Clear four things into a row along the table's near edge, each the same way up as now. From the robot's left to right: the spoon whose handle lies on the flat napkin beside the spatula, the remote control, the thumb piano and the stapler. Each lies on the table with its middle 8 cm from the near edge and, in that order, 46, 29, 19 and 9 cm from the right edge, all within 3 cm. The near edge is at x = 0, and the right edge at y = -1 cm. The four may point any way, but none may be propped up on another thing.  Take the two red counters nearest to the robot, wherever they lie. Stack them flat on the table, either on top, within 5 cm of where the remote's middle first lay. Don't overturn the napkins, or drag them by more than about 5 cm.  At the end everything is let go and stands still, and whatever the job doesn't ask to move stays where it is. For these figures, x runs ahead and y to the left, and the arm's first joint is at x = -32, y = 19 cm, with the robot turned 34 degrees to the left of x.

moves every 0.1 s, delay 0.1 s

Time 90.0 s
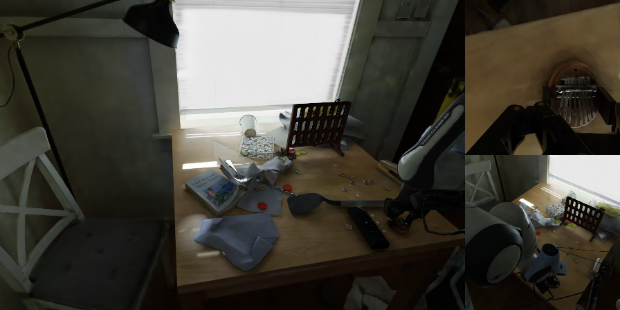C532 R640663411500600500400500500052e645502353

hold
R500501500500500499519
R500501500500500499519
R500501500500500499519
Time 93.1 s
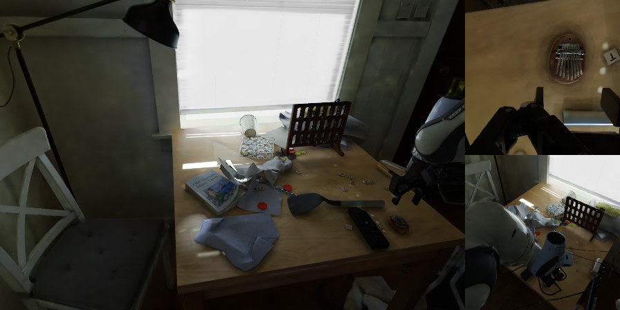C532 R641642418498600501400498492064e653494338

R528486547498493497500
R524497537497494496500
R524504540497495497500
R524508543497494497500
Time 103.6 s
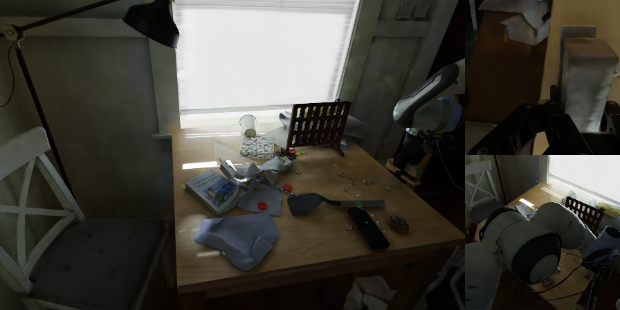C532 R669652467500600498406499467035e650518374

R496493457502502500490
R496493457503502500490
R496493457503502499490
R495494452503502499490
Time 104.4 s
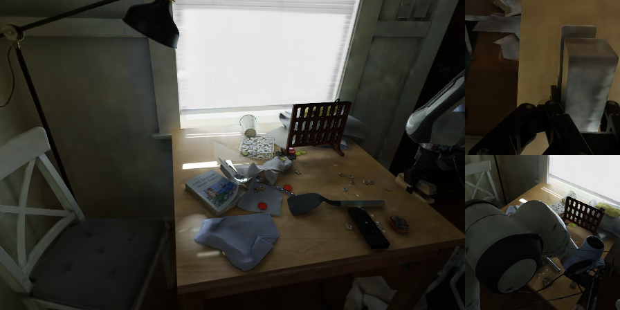C532 R665652441500600497404499471035e650505360

R497495463503501500490
R496498462503501500490
R496501462503502500490
R497504461503502500490
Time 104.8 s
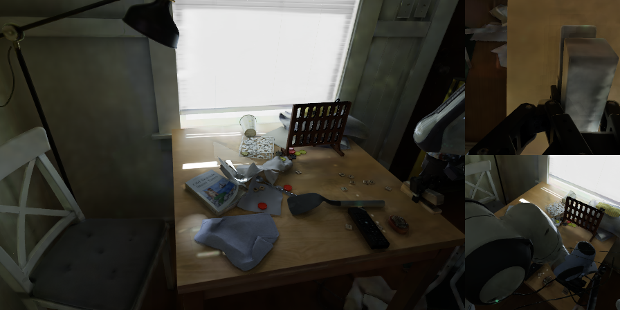C532 R664652430500600497404499472035e652502354

R498504467503502500490
R499508476504502500490
R499510486504502500490
R499512491504502500490
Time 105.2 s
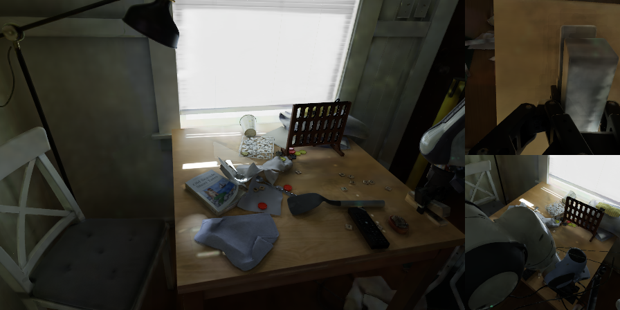C532 R664655420500600497404499473035e652500351

R498513495503502500490
R499511498503502500490
R501512501503501500490
R503512503
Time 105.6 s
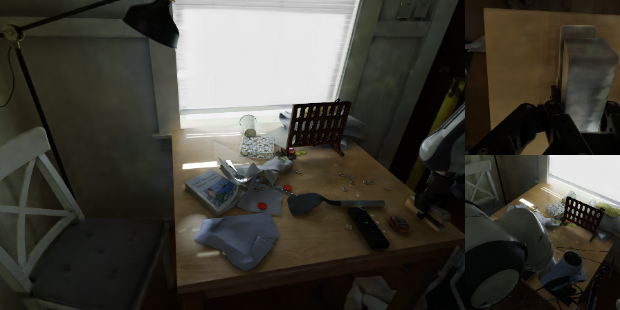C532 R663658416500600497403499475035e652500352

R503513504
R505514504
R505515505
R505512505
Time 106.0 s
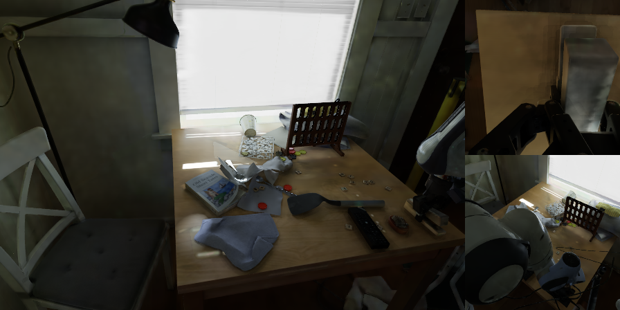C532 R662660416500600498403499476035e651501354

R505509506
R505506507
R505504508
R505503508
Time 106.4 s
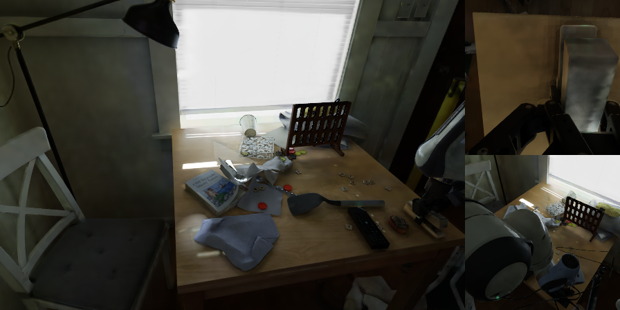C532 R662662416500600498403500476035e651502356

R505503507
R503503504
R501502502
hold
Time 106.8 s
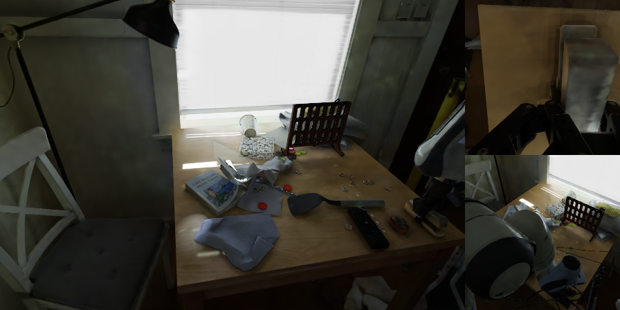C532 R663663417500600500403500475035e651503357

R499500500500500500519
R499499500500500500519
R500499500500500500519
R500499499500500500512
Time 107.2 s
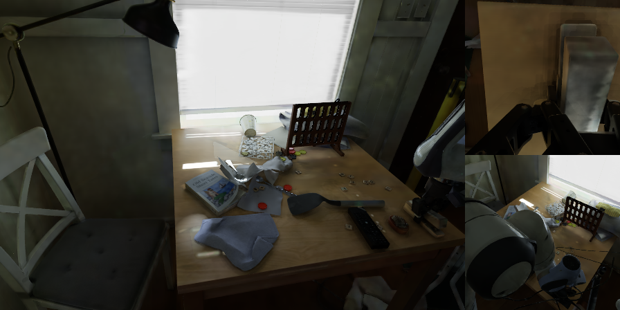C532 R663663418500600500403500475046e651503357

R500500497
R500500497
R500500497
R500500497
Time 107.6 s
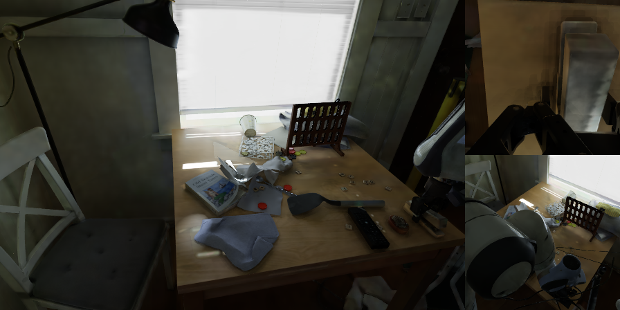C532 R663663418500600500403500475053e651503357

R500500497
R500500497
R500500497
R500500498
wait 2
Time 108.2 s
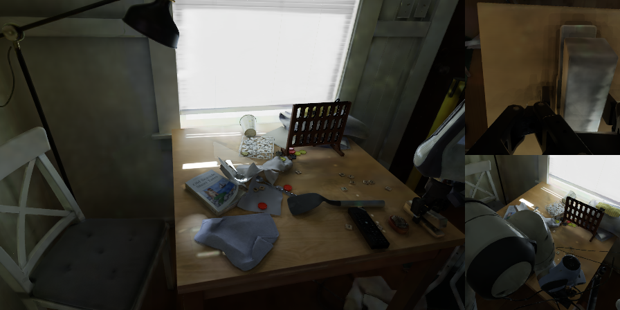C532 R663663417500600500403500475053e651503357

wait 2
R500487500
R500476500
R500455499
R498438497
R480436500498507501500
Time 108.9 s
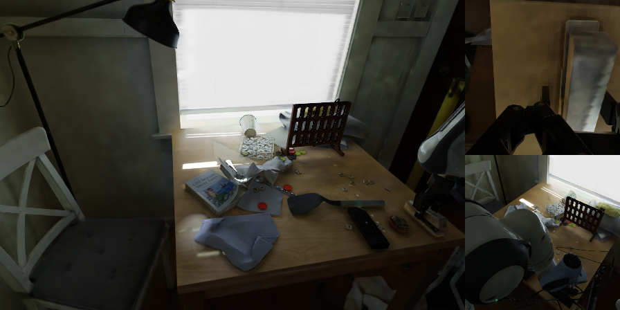C532 R665657419501600501404501474053e652500352

R464440504498514502500
R454458507498514501500
R452476509498512500500
R455489513497510498500
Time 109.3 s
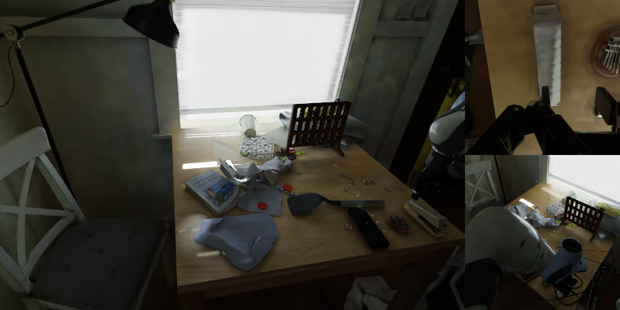C532 R655641422498600502402498483053e656494338

R470497510497508497500
R470500513496508497500
R469503516496508497500
R462504519496509497500
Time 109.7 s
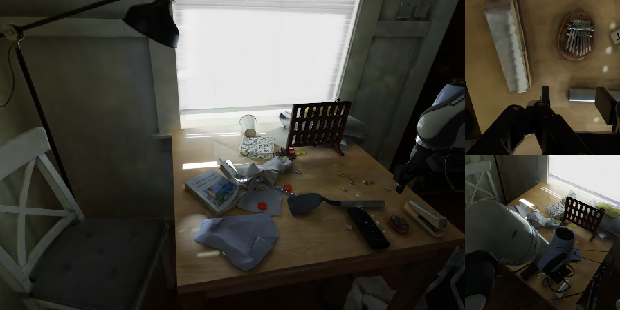C532 R643638424497600503401497490053e654494337

R469505517496507497500
R466506517496508497500
R464506518496509498500
R459506520497511498500
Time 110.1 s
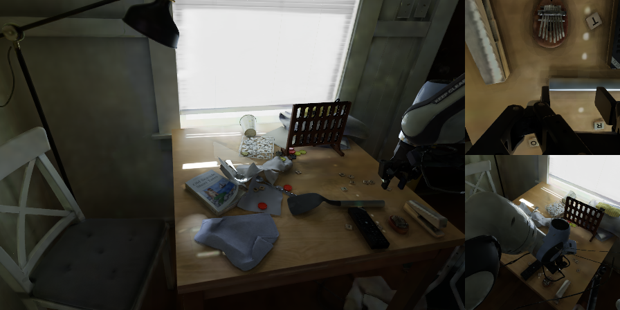C532 R633637428498600503400498495053e650495340

R467506517497509498500
R465506517497509498500
R463507518496509498500
R458506520496510498500
